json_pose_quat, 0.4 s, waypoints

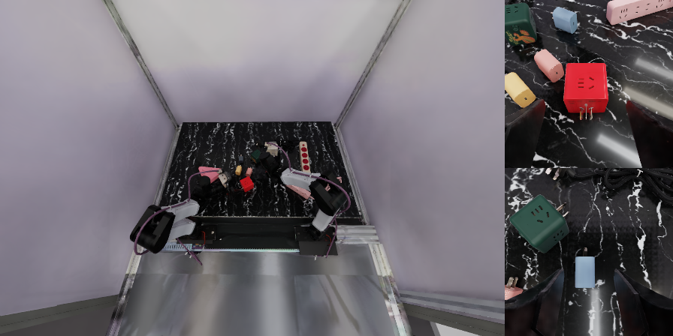R 383 -78 102, 87 0 -49, 2 -100 3, 54. L 238 102 105, 50 -84 -21, -86 -51 -1, 86. Camera -168 -2 964, 50 2 -86, 1 -100 -2
{"right": {"position": [0.383, -0.078, 0.102], "rotation": [0.009, 0.863, 0.015, 0.505], "gripper": 0.054}, "left": {"position": [0.238, 0.102, 0.105], "rotation": [0.308, 0.673, -0.387, 0.550], "gripper": 0.086}}

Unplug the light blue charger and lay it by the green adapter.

{"right": {"position": [0.379, -0.074, 0.113], "rotation": [0.003, 0.862, 0.010, 0.506], "gripper": 0.055}, "left": {"position": [0.234, 0.106, 0.095], "rotation": [0.308, 0.690, -0.393, 0.524], "gripper": 0.088}}
